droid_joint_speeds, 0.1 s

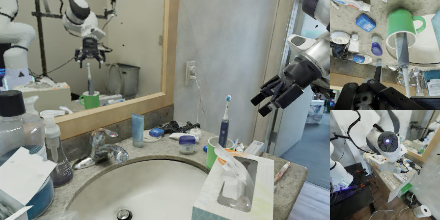R joints -10 -5 -20 -144 62 138 -118, 485 -153 199, 52 42 -75, -62 79 1, 88. Camera 242 426 386, 68 -65 -33, -68 -73 4

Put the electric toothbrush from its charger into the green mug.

done
